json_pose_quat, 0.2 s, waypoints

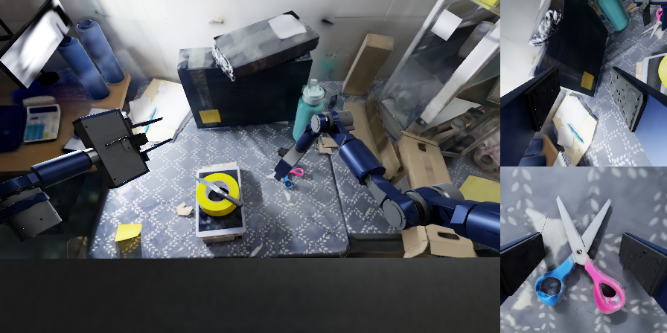R 586 -129 18, 14 16 -98, 77 -64 0, 77. L 531 232 302, 75 -52 -41, -61 -32 -72, 49. Base. Head 0 57. Camera 120 2 776, 54 0 -84, 0 -100 0
{"right": {"position": [0.586, -0.129, 0.018], "rotation": [0.043, -0.899, -0.425, -0.096], "gripper": 0.077}, "left": {"position": [0.531, 0.232, 0.302], "rotation": [0.082, -0.607, 0.578, -0.538], "gripper": 0.049}, "base": [0.000, 0.000, 0.000], "head": [0.000, 0.996]}

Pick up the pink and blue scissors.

{"right": {"position": [0.586, -0.129, 0.017], "rotation": [0.042, -0.899, -0.426, -0.096], "gripper": 0.038}, "left": {"rotation": [0.082, -0.607, 0.578, -0.539]}, "head": [0.000, 0.994]}
